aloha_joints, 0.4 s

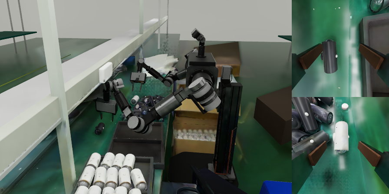R joints 144 -57 -96 -71 71 118 -69, 529 -439 103, 5 59 -81, 100 -9 0, 65. L joints -141 -87 137 -83 -47 94 37, 627 181 93, 13 -34 -93, -99 0 -14, 74. Camera 125 1768 854, 13 -93 -34, -99 -14 0
[-2.455, -1.518, 2.395, -1.449, -0.816, 1.646, 0.652, 1.00, 2.514, -0.990, -1.679, -1.234, 1.247, 2.057, -1.211, 0.88]

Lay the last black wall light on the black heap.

[-2.491, -1.516, 2.355, -1.321, -0.762, 1.602, 0.735, 1.00, 2.514, -0.990, -1.679, -1.234, 1.247, 2.057, -1.211, 0.87]
